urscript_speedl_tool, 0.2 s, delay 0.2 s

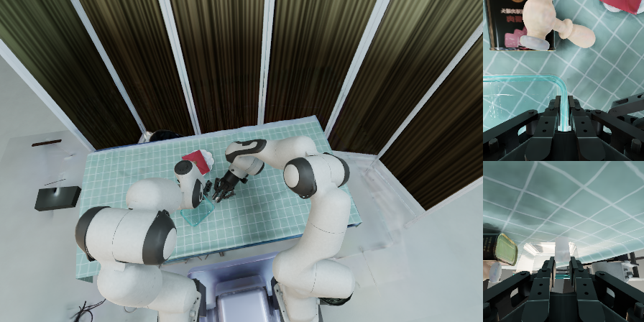R -136 1140 518, -60 56 -58, 70 0 -72, 17. L -196 1117 518, 9 99 10, 71 -14 70, 9. Camera 1216, -1 84 54, 100 1 0

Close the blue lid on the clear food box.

speedl(in_tool([0.000, 0.000, 0.000, 0.00, 0.00, 0.00]), a=5) # right
rq_move(255) # right
speedl(in_tool([0.001, -0.002, -0.001, 0.00, 0.00, 0.00]), a=5) # left
rq_move(255) # left
